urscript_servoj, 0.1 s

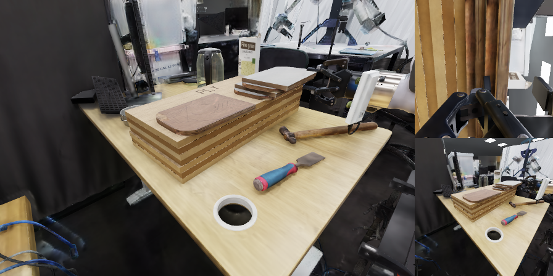R joints 11 14 -45 -162 138 88 -78, 488 -136 184, 99 16 2, -2 0 100, 54. Camera 164 513 357, 70 -51 -50, -61 -79 -4
servoj([0.1890, 0.2448, -0.7933, -2.8300, 2.4166, 1.5363, -1.3700])
rq_move(97)

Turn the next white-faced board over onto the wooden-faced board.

servoj([0.1824, 0.2996, -0.7688, -2.7731, 2.4610, 1.5534, -1.3302])
rq_move(99)
